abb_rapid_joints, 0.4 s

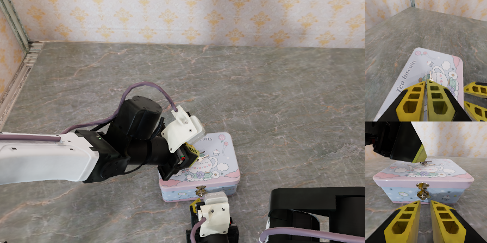R joints 80 113 22 59 65 29, 200 -33 39, 95 20 -23, 21 -98 0, 16. L joints -37 92 44 11 17 13, 290 -4 95, 38 -71 -59, -88 -47 -1, 0. Camera -98 -19 697, 62 6 -78, 7 -100 -2
T_ROB_R: MoveAbsJ [80.1,112.5,21.8,59.2,64.8,29.1], vmax, fine, tool0;
T_ROB_R: g_MoveTo 15.5;
T_ROB_L: MoveAbsJ [-36.9,91.9,43.5,10.5,17.3,13.3], vmax, fine, tool0;
T_ROB_L: g_MoveTo 0.5;

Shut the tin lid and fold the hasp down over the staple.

T_ROB_R: MoveAbsJ [80.5,112.3,24.9,53.0,66.7,32.1], vmax, fine, tool0;
T_ROB_R: g_MoveTo 10.7;
T_ROB_L: MoveAbsJ [-36.9,92.2,42.0,11.7,17.1,13.4], vmax, fine, tool0;
T_ROB_L: g_MoveTo 0.0;
